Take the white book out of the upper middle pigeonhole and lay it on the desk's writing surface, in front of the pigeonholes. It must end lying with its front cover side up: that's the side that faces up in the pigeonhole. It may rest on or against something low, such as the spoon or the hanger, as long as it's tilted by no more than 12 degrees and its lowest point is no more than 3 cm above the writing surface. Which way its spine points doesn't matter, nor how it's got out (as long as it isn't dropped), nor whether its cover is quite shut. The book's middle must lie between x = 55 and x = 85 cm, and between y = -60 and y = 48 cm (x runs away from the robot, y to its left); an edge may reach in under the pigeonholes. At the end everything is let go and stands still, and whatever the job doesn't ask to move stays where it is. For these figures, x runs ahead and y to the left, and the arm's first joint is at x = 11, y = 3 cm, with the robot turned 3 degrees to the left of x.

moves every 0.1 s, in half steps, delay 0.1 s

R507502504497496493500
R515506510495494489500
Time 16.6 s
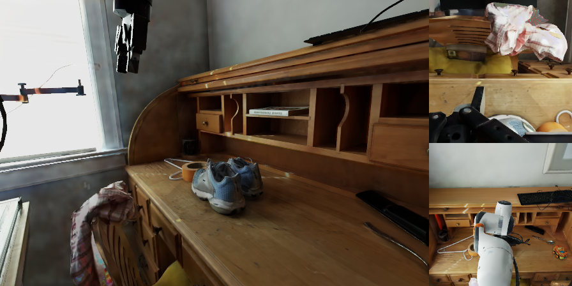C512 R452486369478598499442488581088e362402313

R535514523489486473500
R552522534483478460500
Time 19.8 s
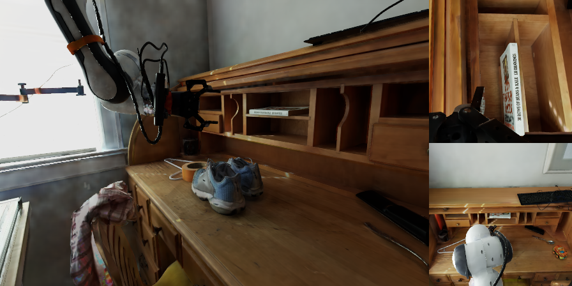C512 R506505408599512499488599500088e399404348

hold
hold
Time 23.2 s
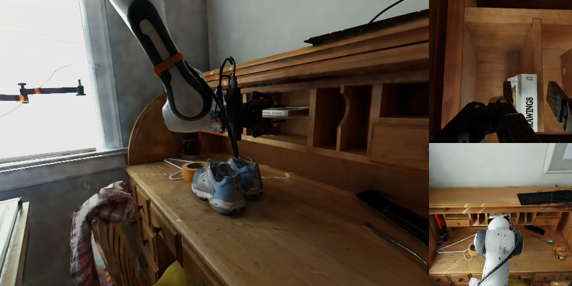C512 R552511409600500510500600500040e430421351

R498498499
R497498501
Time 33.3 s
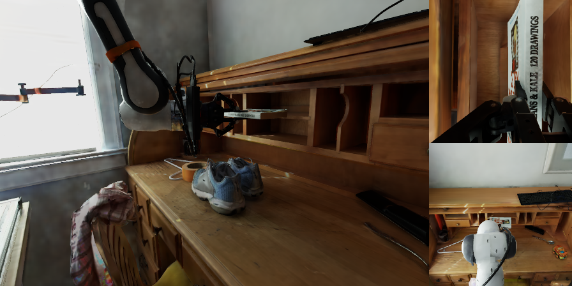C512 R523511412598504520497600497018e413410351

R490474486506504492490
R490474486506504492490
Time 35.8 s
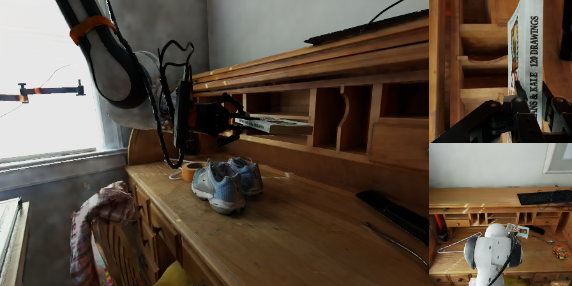C512 R526516368598517492483599500018e407405341

R512584359491532528490
R520610372490532529490
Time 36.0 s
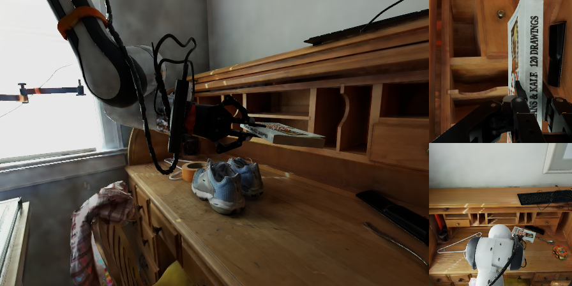C512 R526518359597521486479598501018e408405340

R530632383491534532490
R541644391491534532490
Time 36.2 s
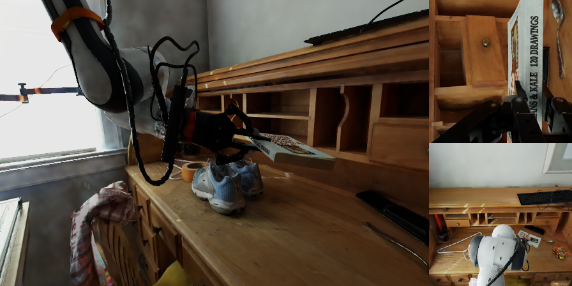C512 R527527346593528474472596502018e412407339

R546650408491526528490
R549654422493520524490
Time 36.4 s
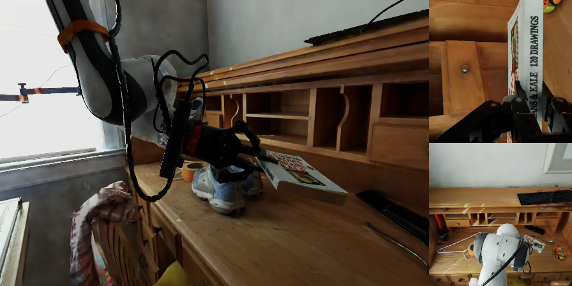C512 R529536338588533466466594504018e420411339

R543648447495510518490
R536642464497504512490
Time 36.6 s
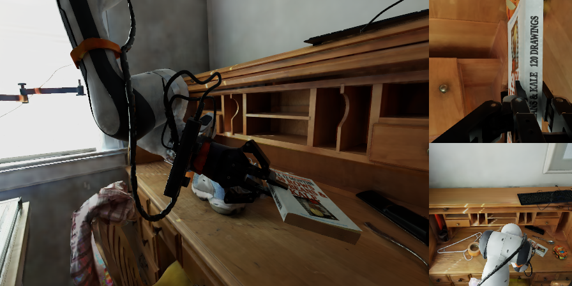C512 R530543334586535462463593504018e425415339

R529616481497500508490
R524590492
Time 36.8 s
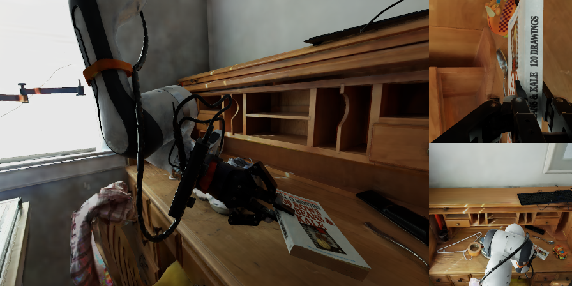C512 R532555331583539460459591505018e433422340

R521560497
R519538500
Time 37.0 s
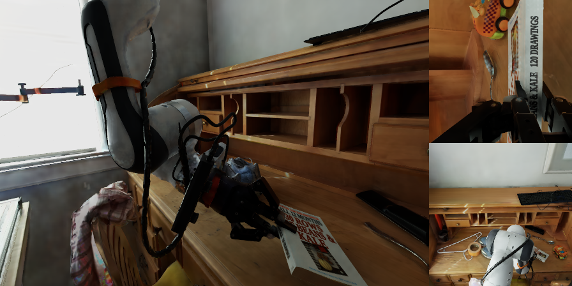C512 R532561331582540460459591505018e437425340

R516520501e514520514
R513510502
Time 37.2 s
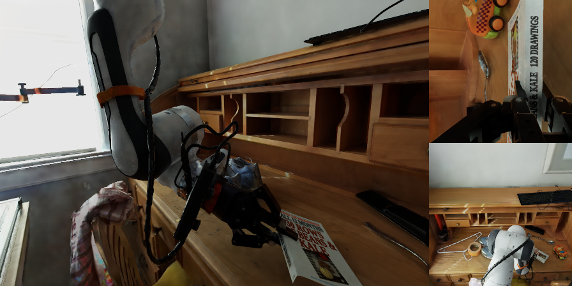C512 R533562331582540459459591505018e438427341

R512506501
R509506504
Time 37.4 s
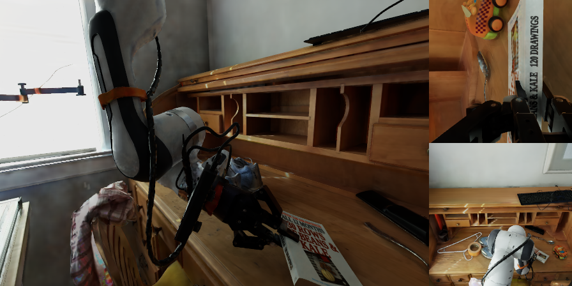C512 R533562330582539459459591505018e439427341

R508506506
R507508504
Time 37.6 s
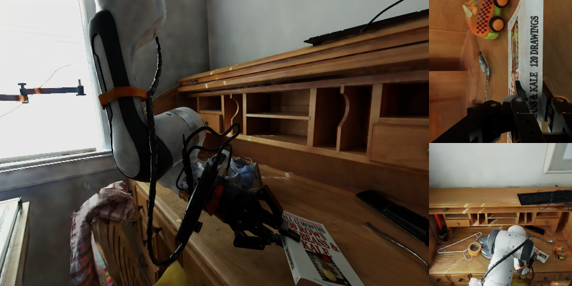C512 R534562330583539460459591504018e439427341

R504506505
R503506502
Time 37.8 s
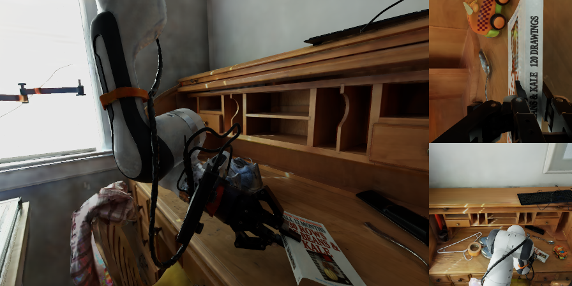C512 R534563331583538461460591504018e439428342

hold
hold
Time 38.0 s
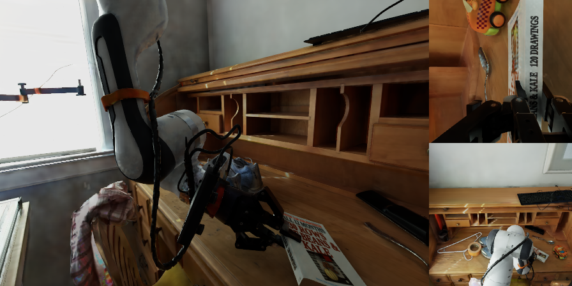C512 R534563331584538461460591503018e439428342

hold
R498500499503502502514
